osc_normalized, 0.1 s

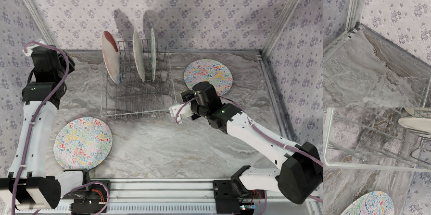R 308 -93 183, 66 40 -63, 56 29 77, 29. L 363 367 345, 84 34 -43, 48 -83 28, 52. Camera -171 3 931, 51 0 -86, 0 -100 0

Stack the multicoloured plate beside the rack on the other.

[0.049, -0.073, -0.018, -0.007, 0.009, -0.061, 0.36, 0.000, 0.000, 0.000, 0.000, 0.000, 0.000, -0.13]
